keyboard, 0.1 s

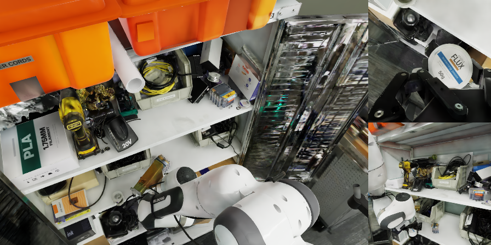R -108 1090 495, -36 91 22, 54 1 84, 60. Camera 1150, 0 78 63, 100 -1 0

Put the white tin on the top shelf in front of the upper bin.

> d16 r20 k1 e1 l1 x40
